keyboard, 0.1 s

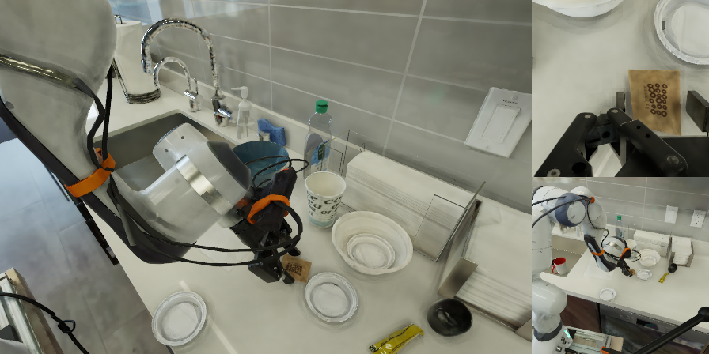R 35 486 325, 57 81 -15, -26 1 -96, 62. Camera 497, -2 62 79, 100 4 0

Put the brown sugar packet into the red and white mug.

> a1 r2 x29
